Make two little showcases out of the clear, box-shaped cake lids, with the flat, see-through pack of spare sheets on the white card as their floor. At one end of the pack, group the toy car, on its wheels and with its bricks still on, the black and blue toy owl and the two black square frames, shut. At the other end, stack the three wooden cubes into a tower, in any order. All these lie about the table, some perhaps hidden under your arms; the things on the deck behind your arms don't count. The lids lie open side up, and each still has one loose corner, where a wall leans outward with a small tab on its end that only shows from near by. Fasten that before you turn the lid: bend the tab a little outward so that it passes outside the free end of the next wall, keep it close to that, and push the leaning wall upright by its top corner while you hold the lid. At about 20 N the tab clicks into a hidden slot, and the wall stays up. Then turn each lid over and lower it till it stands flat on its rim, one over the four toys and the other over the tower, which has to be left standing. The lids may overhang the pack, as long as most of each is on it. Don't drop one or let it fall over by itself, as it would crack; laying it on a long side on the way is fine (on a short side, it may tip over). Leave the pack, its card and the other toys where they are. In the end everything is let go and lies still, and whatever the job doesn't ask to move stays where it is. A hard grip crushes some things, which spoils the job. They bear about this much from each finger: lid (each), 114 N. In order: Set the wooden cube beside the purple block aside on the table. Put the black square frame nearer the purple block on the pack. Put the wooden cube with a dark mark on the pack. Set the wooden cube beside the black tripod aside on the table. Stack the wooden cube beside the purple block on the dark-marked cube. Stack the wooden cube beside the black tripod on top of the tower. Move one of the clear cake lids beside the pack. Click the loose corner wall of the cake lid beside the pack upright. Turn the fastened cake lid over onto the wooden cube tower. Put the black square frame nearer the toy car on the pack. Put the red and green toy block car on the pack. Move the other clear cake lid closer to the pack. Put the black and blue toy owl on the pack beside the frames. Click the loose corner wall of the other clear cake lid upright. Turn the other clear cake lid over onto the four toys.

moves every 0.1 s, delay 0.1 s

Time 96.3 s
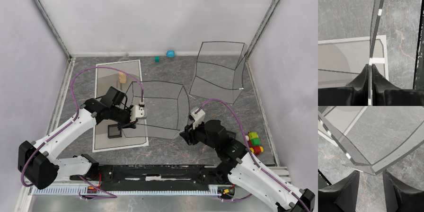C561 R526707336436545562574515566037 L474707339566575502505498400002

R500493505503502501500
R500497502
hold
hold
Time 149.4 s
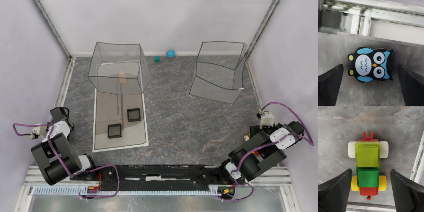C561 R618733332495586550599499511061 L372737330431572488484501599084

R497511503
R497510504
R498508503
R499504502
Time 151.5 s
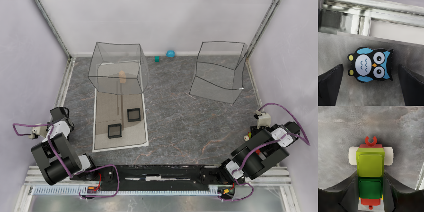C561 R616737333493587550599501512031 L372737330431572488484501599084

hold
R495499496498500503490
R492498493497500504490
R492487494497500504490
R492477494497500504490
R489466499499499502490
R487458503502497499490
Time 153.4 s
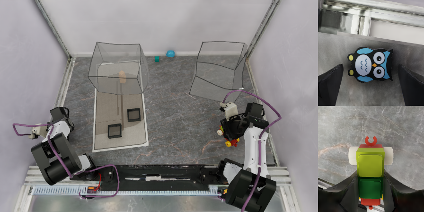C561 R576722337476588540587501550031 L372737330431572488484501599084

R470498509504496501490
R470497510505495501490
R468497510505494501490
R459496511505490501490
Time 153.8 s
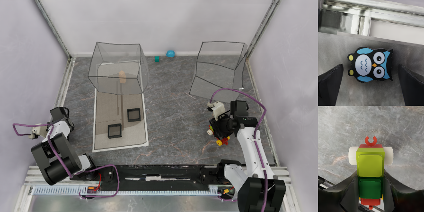C561 R567722339472588538582501557031 L372737330431572488484501599084

R466497510505492502490
R466496512505494502490
R464494514506493502490
R455493514506489502490
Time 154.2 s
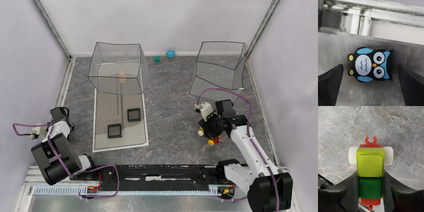C561 R556723339468589533574501568031 L372737330431572488484501599084

R463491515506492503490
R463488517507492504490
R460487518507492504490
R452488516506488504490
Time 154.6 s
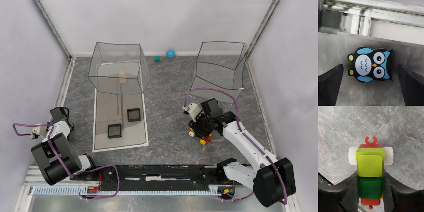C561 R545723340465589528564501576031 L372737330431572488484501599084

R460489514506491504490
R461489514506491505490
R459488514506491505490
R450487514505488504490
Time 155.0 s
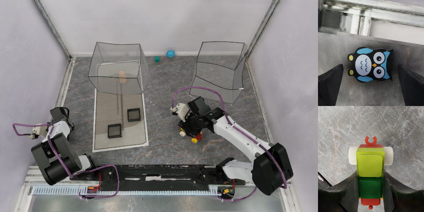C561 R534723341462589523554502584031 L372737330431572488484501599084

R459488513505490505490
R460489512505490505490
R459489511504490505490
R450489511504486505490
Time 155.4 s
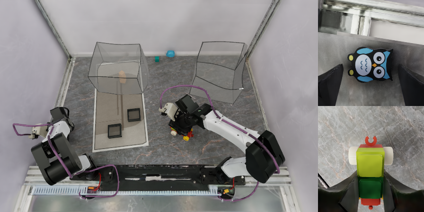C561 R523723342460590518544502590031 L372737330431572488484501599084

R444489510503484505490
R445489509503484505490
R446489508503483505490
R446489506502483505490
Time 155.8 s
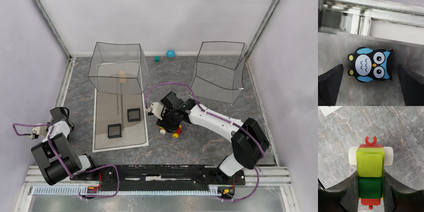C561 R508723345458590513532501595031 L372737330431572488484501599084

R448491503501482504490
R449491502500482504490
R450492502500482504490
R450492502500483504490
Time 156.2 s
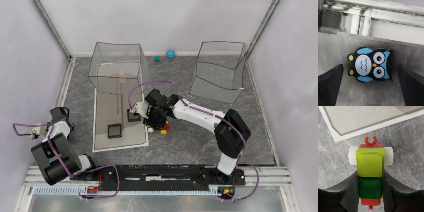C561 R492723348456590507517501599031 L372737330431572488484501599084

R451492502500483504490
R464492500499487504490
R465492501500488505490
R463493502500488506490
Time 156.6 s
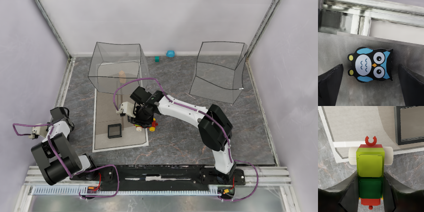C561 R479723350455590501504501600031 L372737330431572488484501599084

R454493505502487507490
R460494503501489507490
R472505499500491505490
R483511497499493504490
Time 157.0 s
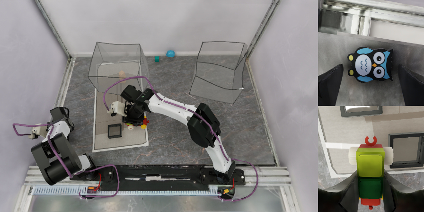C561 R468724352453588499495499600031 L372737330431572488484501599084

R486512498499494504490
R487511499500495505490
R489509500500496506490
R490506499501496506490
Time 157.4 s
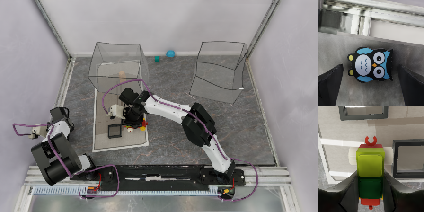C561 R467730352455589496493501600031 L372737330431572488484501599084

R491504498500496506490
R492504498500496505490
R492505498500497505490
R493507497499497505490
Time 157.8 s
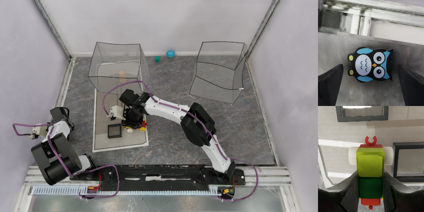C561 R466732352455589496492500600031 L372737330431572488484501599084

R494506497499497504490
R493504497499497504490
R493503497499497504490
R493501497500497505490
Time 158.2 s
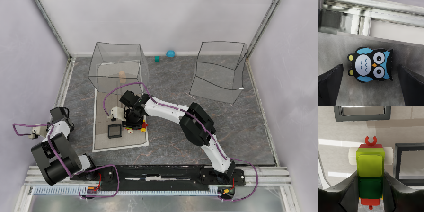C561 R467735352455589496492501600031 L372737330431572488484501599084

R494500497500497505490
R494499497500497505490
R493496498500497505490
R494496497499497504490
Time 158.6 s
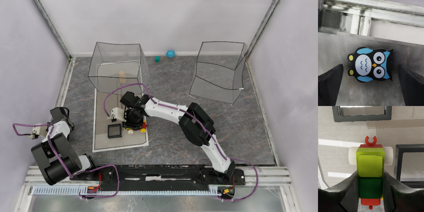C561 R466736352455589496492501600031 L372737330431572488484501599084

R494495497499497504490
R494496498499497504490
R495496498500498503490
R497496499
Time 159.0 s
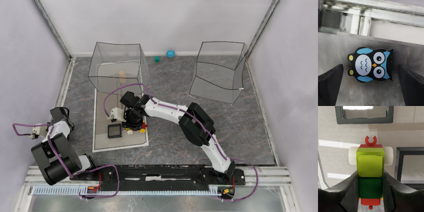C561 R466736351453588494490501600031 L372737330431572488484501599084

R498497500
R499496500
R499496500
R500496501
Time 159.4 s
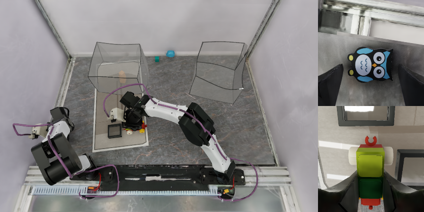C561 R465736351452588494489501599031 L372737330431572488484501599084

R500496501
R500496501
R500497501
R500497501
R500497501
R500497501
R500497501
R500497501
R500497501
R500497501
R500497500
R500497500
R500498500
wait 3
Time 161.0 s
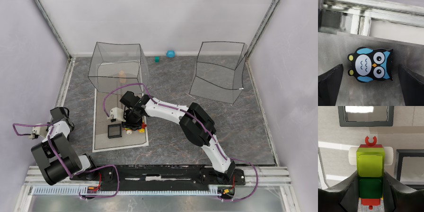C561 R465735351452587494489501599031 L372737330431572488484501599084

hold
R505501497498500498516
R509501494497500496516
R512488493496500494515
R513475492496500494500
R506454497498501497500
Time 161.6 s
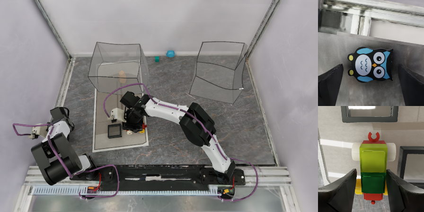C561 R467734350455589492489504599046 L372737330431572488484501599084

R499438502501502501500
R502438507502505502500
R509446511502509502500
R527466513499514498500
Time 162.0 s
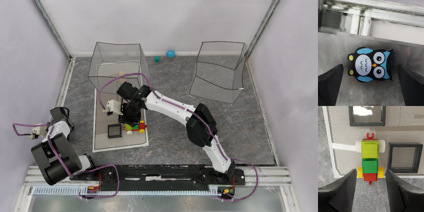C561 R464716352450587495490500599046 L372737330431572488484501599084

R539481517498518496500
R545489522498520495500
R549494524498522495500
R548495523498522495500
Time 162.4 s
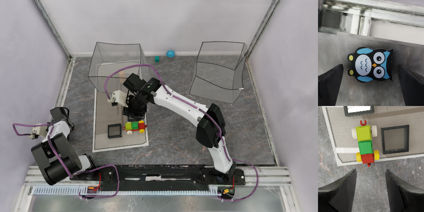C561 R475706356450586504506499600046 L372737330431572488484501599084

R546497521497521495500
R546497521498521496500
R547498522498521496500
R547499521498521495500
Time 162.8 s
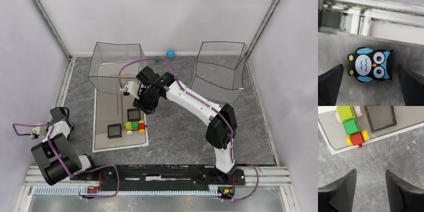C561 R486702361452587511522499598046 L372737330431572488484501599084

R546498522498520496500
R547499522498520496500
R549501520497520496500
R536503514498515496500
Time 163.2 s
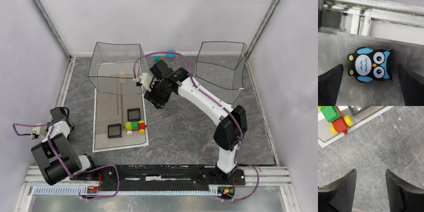C561 R499699367455587520539499592046 L372737330431572488484501599084

R536502514498515496500
R537502514498515496500
R545502518498517496500
R538503515498515496500
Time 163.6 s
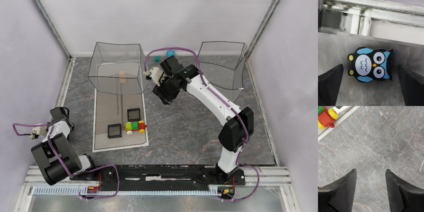C561 R511696372460587527552498585046 L372737330431572488484501599084

R537502514498514497500
R537502514498514497500
R543502516498516497500
R537503514498514497500
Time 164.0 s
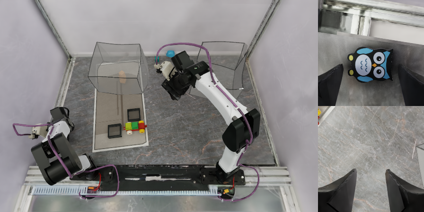C561 R519694376463587532561497579046 L372737330431572488484501599084

R537503513499514498500
R537503513499514498500
R545502516499516498500
R537503515499514498500
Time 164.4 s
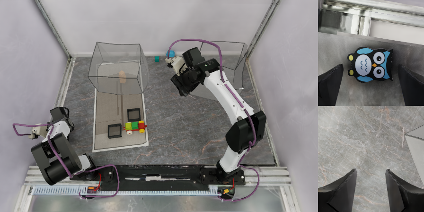C561 R532692381468587538572496569046 L372737330431572488484501599084

R537503514499514499500
R537502514500514499500
R543501517501516500500
R537502514500514500500
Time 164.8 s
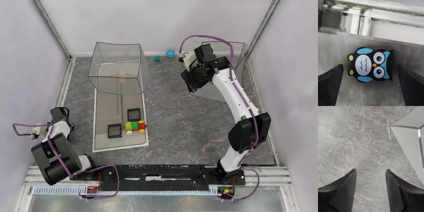C561 R543691385473586543580495560046 L372737330431572488484501599084

R536503515500514500500
R536504516501515500500
R544503520501518501500
R537503518502515500500
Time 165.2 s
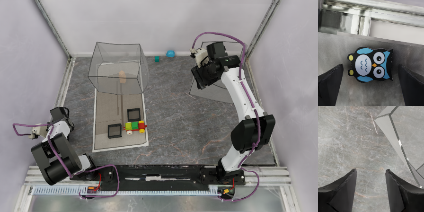C561 R552690387478586547586495551046 L372737330431572488484501599084

R537502518502516501500
R536501519503516501500
R542501521503519501500
R550501524503521501500
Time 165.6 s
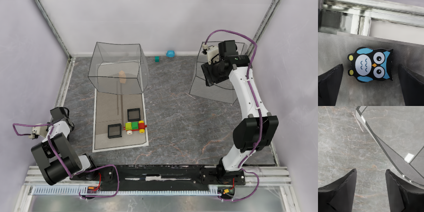C561 R562689390484585551592495538046 L372737330431572488484501599084

R550501525503522502500
R547502526503521502500
R548506527503521502500
R549510527502521502500
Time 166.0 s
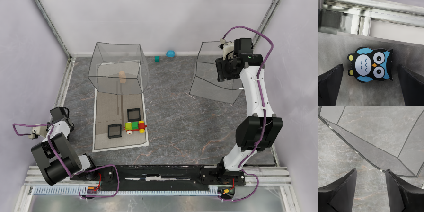C561 R576687393492582557598496519046 L372737330431572488484501599084

R547511526501520502500
R546509526502519501500
R543508526502518501500
R538509523502516501500
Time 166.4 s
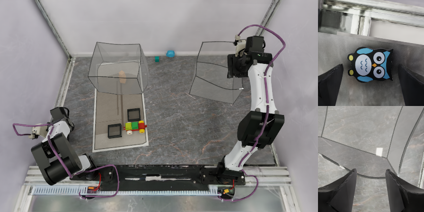C561 R589687397501581559600498502046 L372737330431572488484501599084

R535509522502514501500
R527510518501511501500
R523512516501510500500
R521514515500509500500
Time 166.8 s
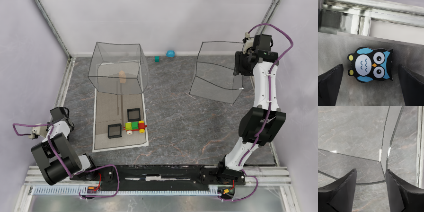C561 R596687400506580560600499492046 L372737330431572488484501599084

R520516514500508500500
R521518513499508500500
R521519513499508500500
R520519512499508500500
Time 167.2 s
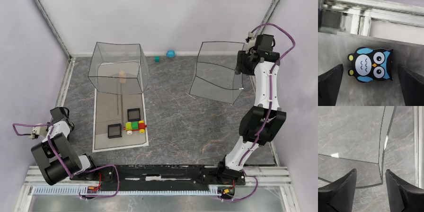C561 R599687401508579561599500487046 L372737330431572488484501599084

R519520512498507501500
R517520511498507501500
R515520510498506500500
R513517510498505500500
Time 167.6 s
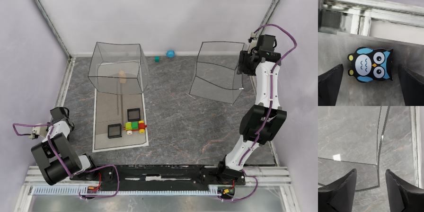C561 R601688402509579561599500484046 L372737330431572488484501599084

R512515509499504500500
R511516508498504500500
R511516508498504500500
R510515507498503500500
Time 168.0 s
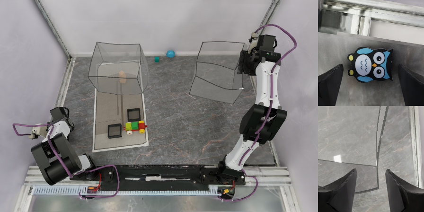C561 R602689403510579561598501483046 L372737330431572488484501599084

R507510505
R503502502
R500497501
R499496500
